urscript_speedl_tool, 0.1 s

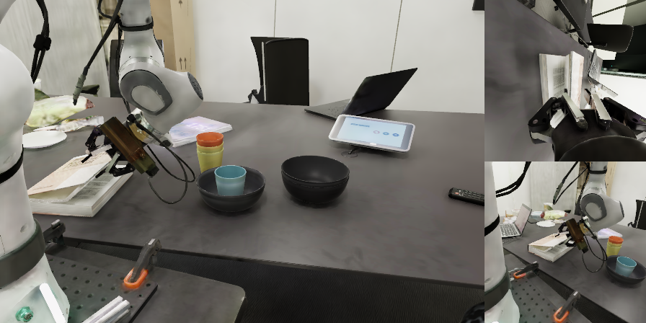R -375 367 823, -80 60 7, -60 -80 7, 46. Camera 459, 0 40 92, 100 0 0

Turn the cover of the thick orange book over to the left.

speedl(in_tool([0.001, -0.042, -0.018, 0.00, 0.00, 0.00]), a=5)
rq_move(202)
